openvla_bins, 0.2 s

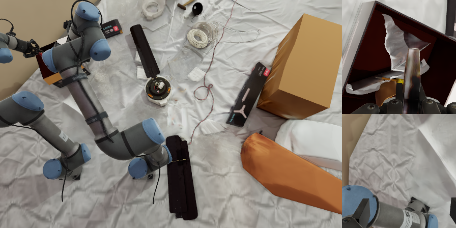R -479 -239 851, -61 40 68, 74 0 67, 88. L -905 -428 1255, 27 -2 96, 57 -80 -17, 15. Camera 1318, 0 -30 -95

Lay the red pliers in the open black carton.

128 128 128 128 128 128 254 129 128 127 128 128 129 0
